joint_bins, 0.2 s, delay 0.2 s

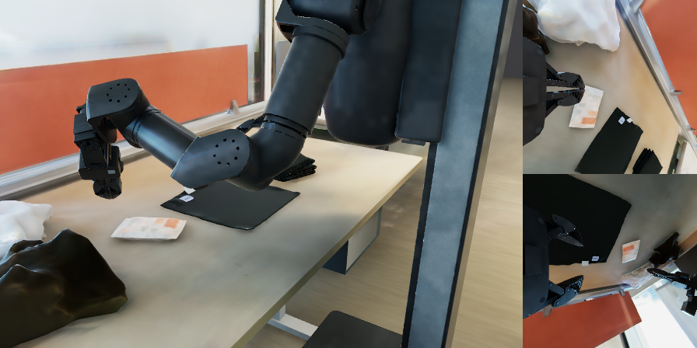R joints 12 -30 22 -128 49 10 43, 405 -52 147, 60 56 -57, 68 2 74, 72. L joints -11 33 4 -102 -20 50 -73, 499 336 131, 43 -43 -79, -72 -70 0, 0. Camera -327 952 544, 51 -79 -35, -84 -55 0

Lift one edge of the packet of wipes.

122 130 134 133 131 125 129 200 125 128 124 133 127 126 128 0
